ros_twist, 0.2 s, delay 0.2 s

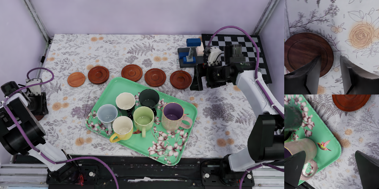R 337 -212 156, 43 50 -75, 41 -85 -33, 89. L 280 491 23, 50 0 -86, 0 -100 0, 31. Camera -176 4 948, 51 3 -86, 1 -100 -2

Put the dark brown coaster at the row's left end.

right_twist: {linear: {x: 0.000, y: 0.000, z: 0.000}, angular: {x: 0.00, y: 0.00, z: 0.00}}
right_gripper: {position: 0.089}
left_twist: {linear: {x: 0.000, y: 0.000, z: 0.000}, angular: {x: -0.02, y: 0.01, z: 0.00}}
left_gripper: {position: 0.028}
